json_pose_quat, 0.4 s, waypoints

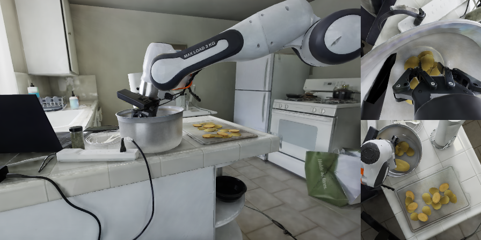R 794 301 33, 27 12 -96, 95 11 28, 56. Camera 219 692 243, 67 -71 -21, -73 -68 -3
{"arm": {"position": [0.794, 0.301, 0.033], "rotation": [0.064, 0.652, 0.744, 0.134], "gripper": 0.056}}

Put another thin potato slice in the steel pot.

{"arm": {"position": [0.800, 0.303, 0.036], "rotation": [0.073, 0.661, 0.733, 0.142], "gripper": 0.059}}
